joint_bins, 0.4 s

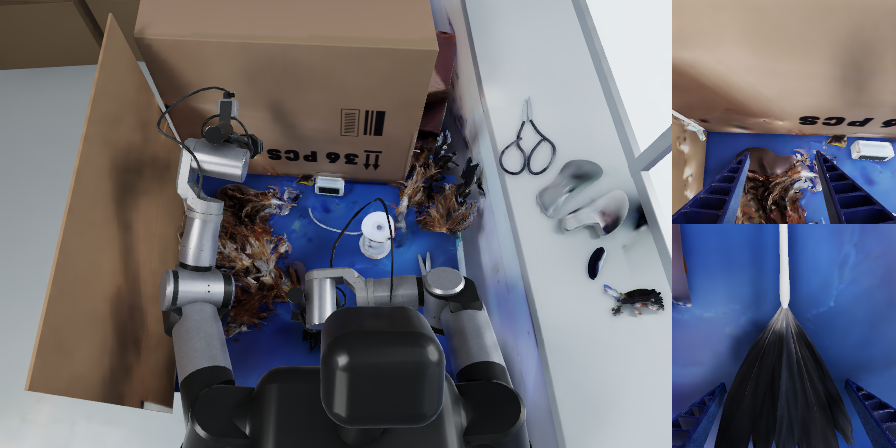R joints -74 -14 77 -89 -59 84 11, 274 56 21, 10 -1 -99, -16 -99 -1, 102. L joints -71 34 -5 -64 28 81 79, 669 256 309, 71 -2 -70, -3 -100 0, 59. Camera -19 34 1275, 43 -1 -90, -2 -100 0

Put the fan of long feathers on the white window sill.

128 128 128 129 128 128 128 228 128 128 128 128 128 128 128 146
